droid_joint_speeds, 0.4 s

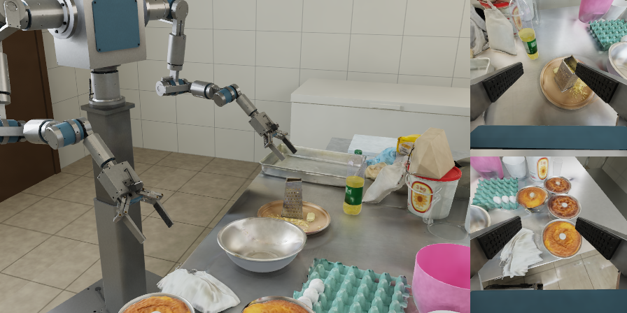R joints 111 -75 -86 -79 17 53 -7, 628 -412 265, 74 -2 -67, -1 -100 1, 93. L joints -80 -90 104 -101 18 45 -21, 578 397 222, 75 1 -66, 2 -100 0, 92. Torso joints 359. Base. Camera 1382 -1172 862, -53 78 -34, 83 56 0

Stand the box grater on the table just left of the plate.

[0.00, 0.00, 0.00, 0.00, 0.00, 0.00, 0.00, 0.01, 0.00, 0.00, 0.00, 0.00, 0.00, 0.00, 0.00, 0.01, 0.000, 0.033, -0.027, -0.033]
